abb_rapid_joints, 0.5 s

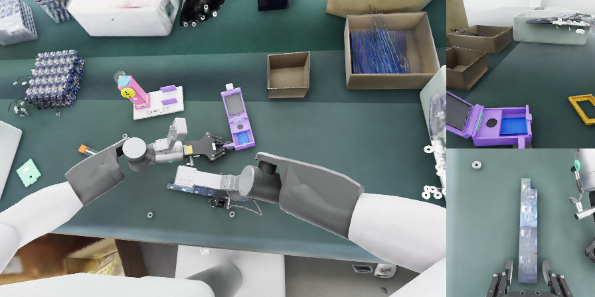R joints 53 56 -94 -117 41 35 15, 276 -38 24, 8 54 -84, 99 -15 0, 43. L joints -31 31 69 -75 -33 -3 -28, 415 -67 16, 24 -88 -41, -97 -26 0, 10. Camera 152 -204 737, 33 19 -92, 6 -98 -18
T_ROB_R: MoveAbsJ [52.6,56.1,-93.9,-116.7,40.7,34.7,15.2], vmax, fine, tool0;
T_ROB_R: g_MoveTo 42.7;
T_ROB_L: MoveAbsJ [-31.4,30.6,69.1,-75.3,-32.8,-2.8,-28.4], vmax, fine, tool0;
T_ROB_L: g_MoveTo 9.9;

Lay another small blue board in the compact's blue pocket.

T_ROB_R: MoveAbsJ [52.4,56.0,-94.0,-116.4,40.6,34.5,15.1], vmax, fine, tool0;
T_ROB_R: g_MoveTo 14.7;
T_ROB_L: g_MoveTo 0.0;
